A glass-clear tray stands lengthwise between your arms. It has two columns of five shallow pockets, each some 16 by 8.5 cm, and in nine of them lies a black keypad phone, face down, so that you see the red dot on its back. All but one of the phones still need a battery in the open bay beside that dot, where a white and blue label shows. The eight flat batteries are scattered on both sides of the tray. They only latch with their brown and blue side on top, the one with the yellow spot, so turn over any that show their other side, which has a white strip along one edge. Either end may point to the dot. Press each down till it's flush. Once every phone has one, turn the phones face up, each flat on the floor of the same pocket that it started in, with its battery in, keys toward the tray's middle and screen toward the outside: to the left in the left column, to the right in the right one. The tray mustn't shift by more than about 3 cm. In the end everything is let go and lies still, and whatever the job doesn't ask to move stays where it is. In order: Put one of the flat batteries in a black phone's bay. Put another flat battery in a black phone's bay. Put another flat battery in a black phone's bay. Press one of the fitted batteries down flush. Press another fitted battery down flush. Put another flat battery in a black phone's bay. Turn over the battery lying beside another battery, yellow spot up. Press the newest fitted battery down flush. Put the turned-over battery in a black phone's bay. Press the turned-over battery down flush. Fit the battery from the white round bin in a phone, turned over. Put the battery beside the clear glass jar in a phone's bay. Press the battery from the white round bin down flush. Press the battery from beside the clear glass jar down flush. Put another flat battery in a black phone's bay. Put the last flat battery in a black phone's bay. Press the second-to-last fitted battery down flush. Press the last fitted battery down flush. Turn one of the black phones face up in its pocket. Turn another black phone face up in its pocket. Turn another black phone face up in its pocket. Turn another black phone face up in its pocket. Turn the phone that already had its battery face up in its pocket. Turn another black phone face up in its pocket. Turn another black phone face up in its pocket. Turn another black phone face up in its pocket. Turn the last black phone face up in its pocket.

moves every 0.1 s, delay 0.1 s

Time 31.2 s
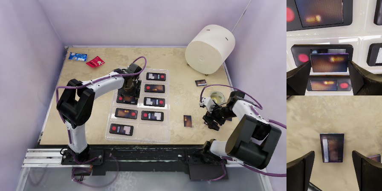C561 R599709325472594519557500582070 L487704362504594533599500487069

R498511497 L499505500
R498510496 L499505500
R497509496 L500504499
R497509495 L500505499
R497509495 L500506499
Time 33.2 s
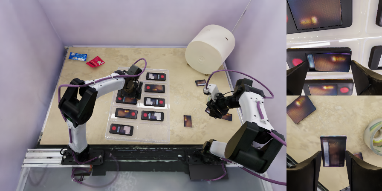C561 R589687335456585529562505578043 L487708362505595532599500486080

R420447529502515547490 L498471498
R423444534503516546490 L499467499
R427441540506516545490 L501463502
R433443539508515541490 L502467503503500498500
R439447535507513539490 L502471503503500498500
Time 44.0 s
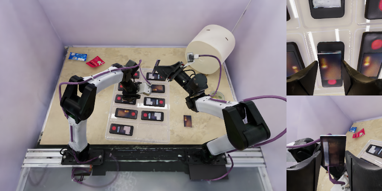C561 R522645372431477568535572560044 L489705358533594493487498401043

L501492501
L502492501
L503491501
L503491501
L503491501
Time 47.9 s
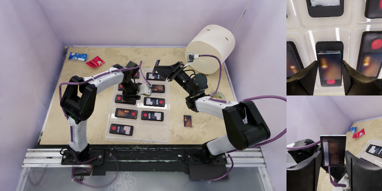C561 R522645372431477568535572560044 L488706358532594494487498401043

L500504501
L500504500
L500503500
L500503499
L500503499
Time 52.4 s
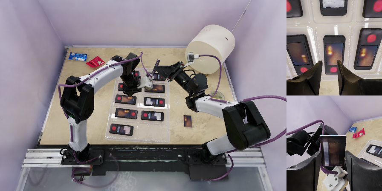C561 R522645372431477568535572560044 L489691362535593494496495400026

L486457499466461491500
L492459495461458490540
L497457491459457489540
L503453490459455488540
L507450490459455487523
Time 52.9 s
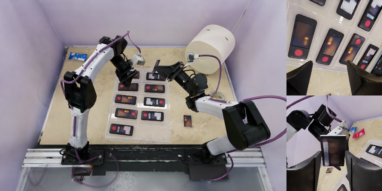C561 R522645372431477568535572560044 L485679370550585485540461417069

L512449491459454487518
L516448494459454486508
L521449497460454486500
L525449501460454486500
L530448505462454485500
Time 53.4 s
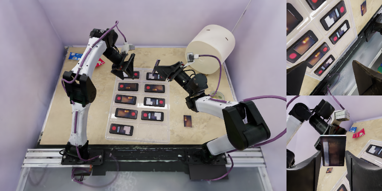C561 R522645372431477568535572560044 L489668371568571483566430472086

L533447509464453485500
L534445511467454485500
L536435516473455485500
L538432516480460485500
L539436515482464486500
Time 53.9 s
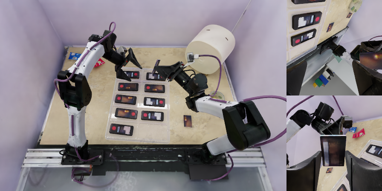C561 R522645372431477568535572560044 L498661376579562497557429541086

L537446508487473488500
L532455504490479490500
L523464501496486493500
L516468499500491495500
L510470499504494496500
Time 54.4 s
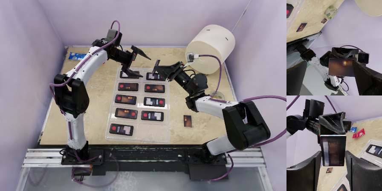C561 R522645372431477568535572560044 L510655377582556506540435565086

L506470497505496497500
L503471496506497497500
L501471496507498497500
L500471495507499497500
L500471495507499497500
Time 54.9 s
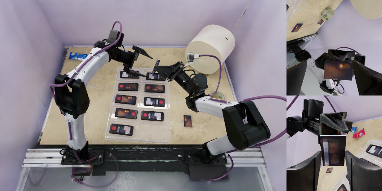C561 R522645372431477568535572560044 L512655378583556508537436567086

L500471494507500498500
L500473495506500498500
L501480496505500498500
L501490499
L501498502
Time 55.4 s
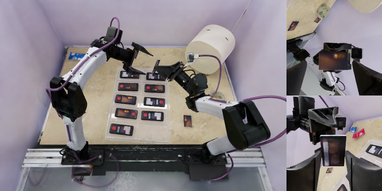C561 R522645372431477568535572560044 L512647376584553511535431563086

L500503502
L500503502
L500503502
L500503502
L500503502
L500503502
L500503501
L500503501
L500503501
L500503501
L500503501
L500503501
L500502501
L500503501
L500502501
L500502501
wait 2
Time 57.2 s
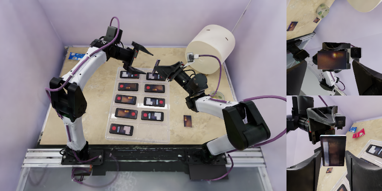C561 R522645372431477568535572560044 L512647376584553511535431563086

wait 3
L505497499
L509496498
L514496495
L517497493
L514498494
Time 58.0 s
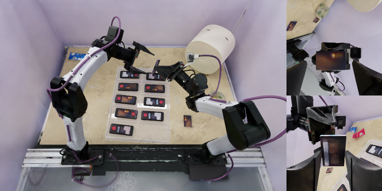C561 R522645372431477568535572560044 L515647375584553511536431563086

L508499498
L502499501
L500499502
hold
hold
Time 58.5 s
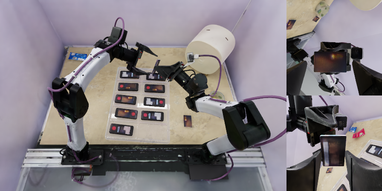C561 R522645372431477568535572560044 L517647374584553511536431563086

hold
hold
L504500497
L508500494
L510500493
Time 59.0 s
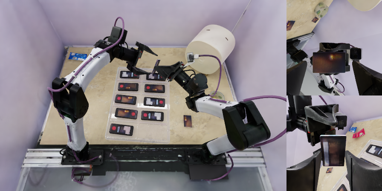C561 R522645372431477568535572560044 L518646375584553512535430563086

L510501491
L506502492
L503502494
L500500495
L500499495
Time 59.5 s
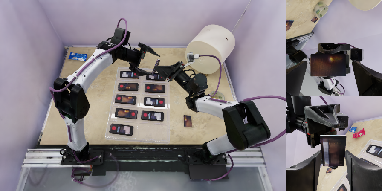C561 R522645372431477568535572560044 L520647374584553512535431563086

L500500495
L500499495
L500499495501501500469
L500497495501501500469
L500495496502501500478
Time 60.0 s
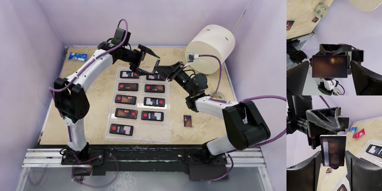C561 R522645371430477568535572560044 L520648374584554511535431564069

L500495497501501500487
L499495497501501500487
L499495497501501500487
L500495497
L500496497
L500497498
L500497498
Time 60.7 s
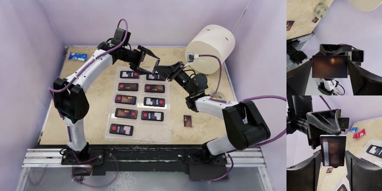C561 R522645371430477568535571561044 L520647373583554512536431563069

L500497498
L500497498
L500497498
L500497498
L500497498
L500497499
L501498499
L501498499
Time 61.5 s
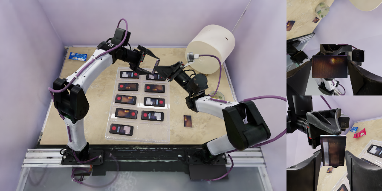C561 R522644371430476567535571561044 L520647373583554512536431563069

R500502501
R500502501
R500502501
R501502501
R501502501
R501502501
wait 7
R500502501499500500528 L500500500
R500503501499500500528 L500500499
R504503498499500500523 L497501502
R508499494 L492504508501497501490
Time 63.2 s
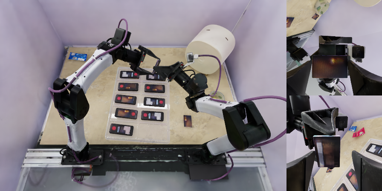C561 R522646371430478568536572559071 L521646371585552508536431562069

R514498489 L486506514502496502490
R520498485 L481506516502496502490
R528501486500502499500 L476510520504497505490
R533504489498505498500 L471514525506497509490
R540511496492512495500 L469526531513498518490
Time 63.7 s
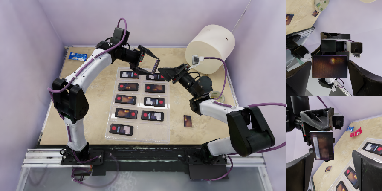C561 R530646369434480572539573556070 L517643372586551508536429560069

R546516502488518492500 L471544533518500526490
R557526510482528489500 L473570539522500537490
R566538516477536487500 L473590545525500545490
R570550520472541485500 L477598548528499550490
R572556522469544484500 L480596549531500552490
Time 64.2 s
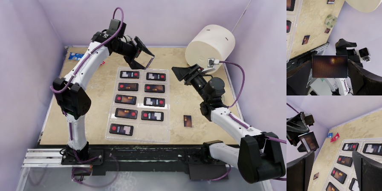C561 R551651371461500592562574526070 L512651381571567522558426534069

R570554523469545483500 L489592548533501553490
R570546522472546483500 L494587552536501552490
R566544521473547483500 L501584558538500552490
R563546519473548483500 L505583562540499551490
R556544516474547483500 L508578562539498548490
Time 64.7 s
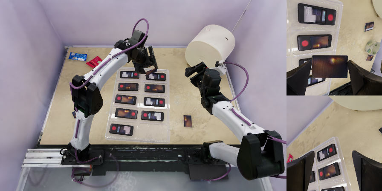C561 R575670379518539590573556462070 L520676388538581544590457501069

R551540514476548483500 L509573559537497544490
R547538512478548483500 L501558553531495535490
R543538510478549483500 L493545547526493528490
R537536505480545484500 L483532538520491519490
R532533499481542484500 L479523533516490514490
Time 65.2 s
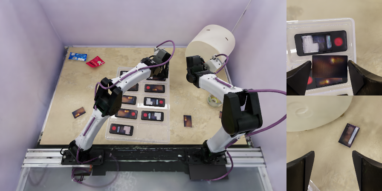C561 R590688390570555547544519412070 L531696397518574565598490483069

R526529492484536486500 L477520529512489510490
R523524489486531487500 L476525522508489510490
R521520487490523489500 L475528518505490510490
R520517488492517490500 L475530516504490510490
R517513490495511492500 L475530515504490510490
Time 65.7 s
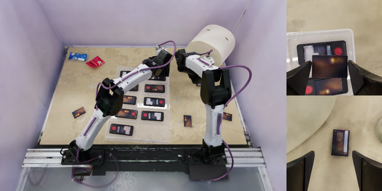C561 R593698392584552517519502402070 L531694399518570569598491483069

R516511496498507494500 L475531515504490510490
R514508499500505495500 L474531514504490511490
R512506501501503496500 L475529513503490510490
R509504501501503496500 L477522511502491509490
R507503501502502497500 L482508509503493506490
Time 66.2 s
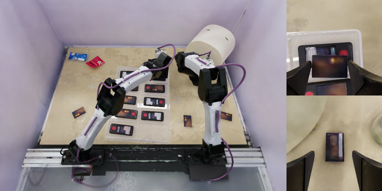C561 R596701391586551512514499401070 L528703401511571570599497487069

R506502501502502497500 L488495507504495504490
R506502501502502497500 L495489504504497502490
R506502501502502497500 L499489502503499500490
R506502501502502497500 L502490500
R505502501501502497500 L503491499
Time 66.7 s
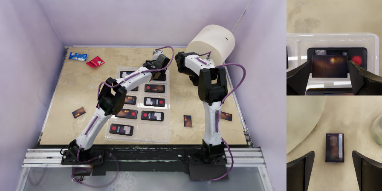C561 R597700391586550512514499401070 L524704404505569572600501492069

R504503501 L503491498
R502502501 L503492498
L502492499
R500496500 L502491499
R500496500 L502491500
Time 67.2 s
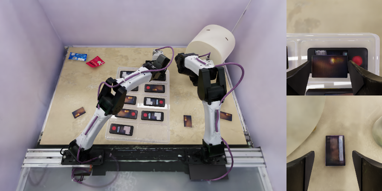C561 R598702391587548511512500401070 L524704403505569572600501492069

R500498499 L502491500
R500498499 L502494500
L501498500
L501501499
L501503499
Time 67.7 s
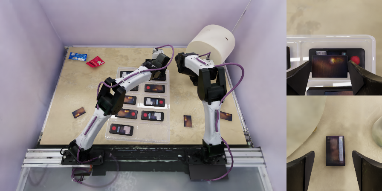C561 R598701391587548510512499401070 L524701404505568573600500492069

L501503499
L501503499
L501503499
L500503499
L500502500
L500502500
L500502500
L500502500
L501503503
L502505506
L502506507
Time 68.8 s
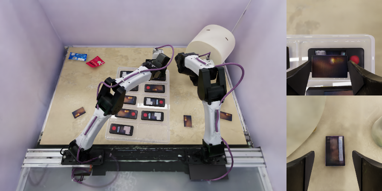C561 R598701391587547510512499401070 L525701404506568573600500492069

L503510507
L501518504498500503490
L499523502497500504490
L498523500496500504490
L497522499497500504490
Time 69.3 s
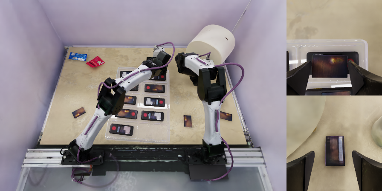C561 R598701391587547510512499401070 L526699405508567574600499491069

L498519500497500503490
L499518501498500502490
L499516501498499502490
L498512500
L498508501
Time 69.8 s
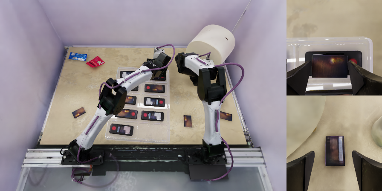C561 R598701391587547510512499401070 L526704405506569572600501491069

L499504501
L500502502
L499504502
L499503502
L499503502
L499503501
L499504501
L499504501
L499503501
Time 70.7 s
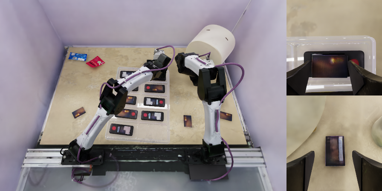C561 R598701391587547510512499401070 L526705405506569572600501491069

L499502501
hold
L499501500500500500514
L499502500500500500512
L499496497500500500511
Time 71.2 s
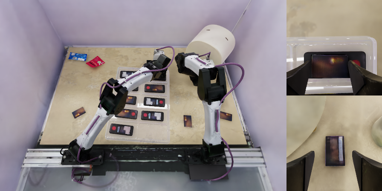C561 R598701391587547510512499401070 L526706405506569573600501491080

L499488494
L499479494
L498470494
L498466494
L498462494
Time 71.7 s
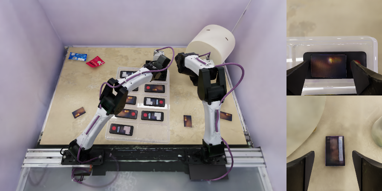C561 R598701391587547510512499401070 L526706405505569572600501491080

L501462496
L502464498
L502471498502501498468
L502478498502501498468
L502486498502501498477
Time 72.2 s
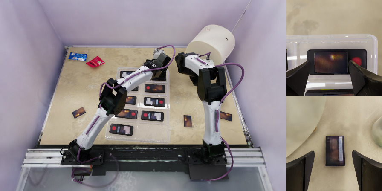C561 R598701391587547510512499401070 L525704404505570571600502491050

L502493498502501498500
L502498498502501498500
L502500499502501498500
L503502499
L502506498
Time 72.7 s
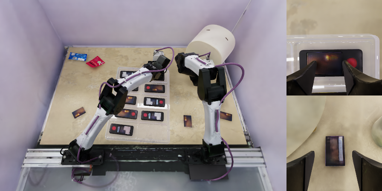C561 R598701391587547510512499401070 L526707405506568573600500491049

L500506496
L499505494
L497506493497501502500
L497506492497501502500
L497505492497501502500
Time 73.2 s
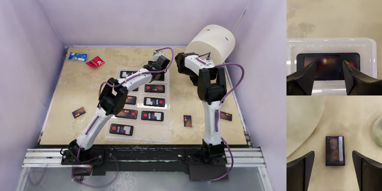C561 R598701391587547510512499401070 L527707406507566575600498492049

L497505492497501502500
L497505492496501503500
L497506492496501503500
R500505499 L497496492496501503500
R500510498501499500500 L497487492496501503500
R500515497 L497470492496501503500
R500520496 L498454493497501502500
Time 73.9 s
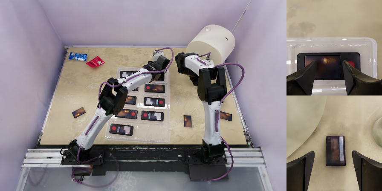C561 R598703391587548511513500401070 L526706405506568573600500492049

R500519499 L500443494499501499500
R500518500 L500441494500501496500
R500517499 L496452486499502492500
R500517497 L494454481500502486500
R501516496497500500500 L491446473501503474500
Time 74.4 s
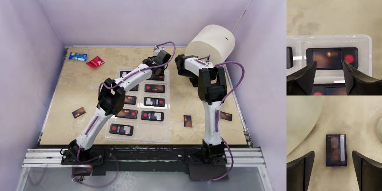C561 R598705391587548513513503401070 L523698401506572569599501490049

R501515495496500499500 L491435472505502462500
R501515495496500499500 L492428469507502450538
R501515494496500499500 L495422467509503441538
R501515494496500499500 L499423463509504435528
R501514494496500499500 L501425459509505432500
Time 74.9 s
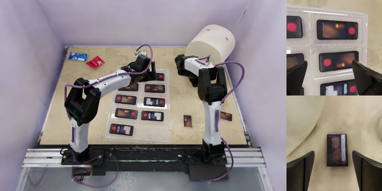C561 R598705391587548513513503401070 L509686383535565568591459493086

R501514495496500499490 L505431461508506436500
R500513497497500500490 L508434464508507440500
R500510498498500500481 L515440476509508451500
R500505499500500500487 L519447484509507461500
R500503501500500500473 L522454494509506473500
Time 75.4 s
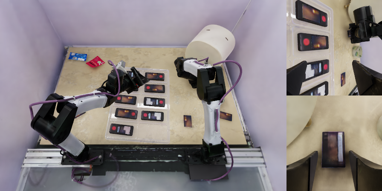C561 R598709390587548511513500401046 L507676369565533569551414493086

R499502501500500500481 L521462499508505482500
R498493498500500500487 L519472500507504488500
R497483497500500500488 L516482500505504493500
R490465493500499504488 L514487499503504495500
R482447488499499508488 L512489499503504496500
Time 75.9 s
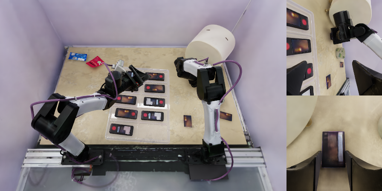C561 R598709390587548511513499401043 L509671370568523570543410489086

R467432485500497520490 L510487499503503496500
R453421485502496530490 L510487499503503496500
R437429485502494542490 L510487499503503496500
R427445481499493549490 L509488499503503497500
R422463477495491554490 L507490500502503497500
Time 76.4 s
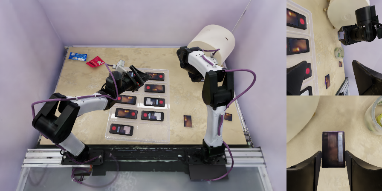C561 R585688386567573515515507401043 L510670370569522569541410488086

R419474474492490556490 L505491501502502498500
R416474474493489558490 L503493502
R415468476496489560490 L501496501
R415462478498490561490
R417461478499491562490
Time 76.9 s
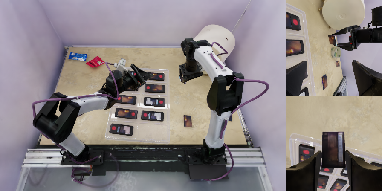C561 R559684378508599509520508402043 L512667370571519568538409485086

R416462481499491562490
R414462484500491563490
R419460488502492559490
R424457490504493556490
R439455495505495546490
